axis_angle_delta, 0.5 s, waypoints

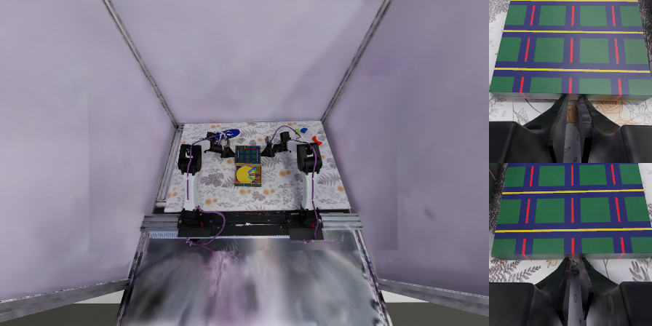R 448 -94 18, 2 95 -31, 100 -2 0, 10. L 448 105 18, -1 -95 -32, -100 1 1, 10. Camera -169 10 958, 50 2 -86, 0 -100 -2

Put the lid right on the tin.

right position: -0.1 0.1 0.2; rotation: -0.54 0.58 0.61 0.2; gripper: 1.0
left position: -0.1 -0.2 0.2; rotation: -0.64 -0.57 -0.51 0.5; gripper: 1.0
